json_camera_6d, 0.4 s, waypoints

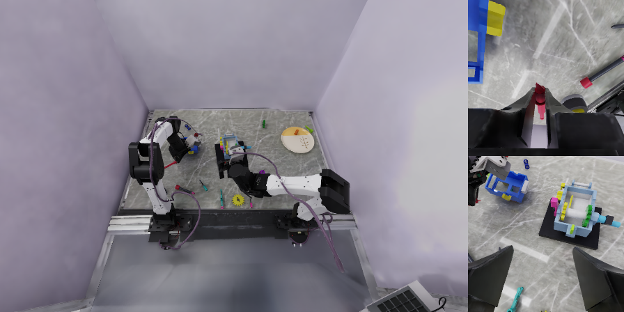R -28 32 867, -42 -59 69, 91 -33 26, 86. L -299 20 989, 15 58 80, 50 66 -56, 13. Camera 937, 2 -53 -85
{"right": {"position": [-0.028, 0.032, 0.867], "rotation": [-0.071, -0.738, -0.671, 0.907, -0.328, 0.265], "gripper": 0.086}, "left": {"position": [-0.299, 0.020, 0.989], "rotation": [0.852, -0.486, 0.192, 0.501, 0.656, -0.564], "gripper": 0.013}}

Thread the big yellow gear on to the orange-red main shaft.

{"right": {"position": [-0.005, 0.094, 0.872], "rotation": [-0.214, -0.857, -0.469, 0.880, -0.377, 0.288], "gripper": 0.086}, "left": {"position": [-0.275, 0.021, 0.969], "rotation": [0.709, -0.629, 0.318, 0.658, 0.429, -0.619], "gripper": 0.000}}
